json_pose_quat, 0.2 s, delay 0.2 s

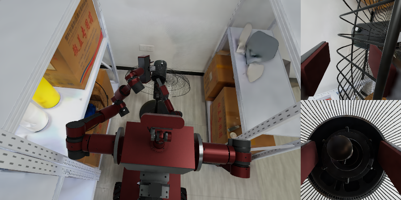R 565 14 970, 89 45 12, -14 1 99, 67. L 547 68 1186, 74 -35 -57, -64 -11 -76, 43. Camera -175 37 2082, 46 2 -89, 8 -100 2
{"right": {"position": [0.565, 0.014, 0.970], "rotation": [0.414, 0.327, 0.577, 0.624], "gripper": 0.067}, "left": {"position": [0.547, 0.068, 1.186], "rotation": [0.168, -0.607, 0.644, -0.433], "gripper": 0.043}}

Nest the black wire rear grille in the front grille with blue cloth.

{"right": {"position": [0.564, 0.014, 0.970], "rotation": [0.414, 0.326, 0.578, 0.623], "gripper": 0.066}, "left": {"position": [0.551, 0.065, 1.182], "rotation": [0.170, -0.608, 0.644, -0.431]}}
